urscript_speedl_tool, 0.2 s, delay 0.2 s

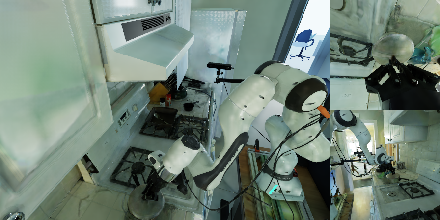R -85 695 405, -52 85 -6, 8 -2 -100, 21. Camera 803, 0 54 84, 100 0 0

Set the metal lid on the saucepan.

speedl(in_tool([-0.018, -0.001, 0.017, 0.01, 0.12, 0.02]), a=5)
rq_move(255)
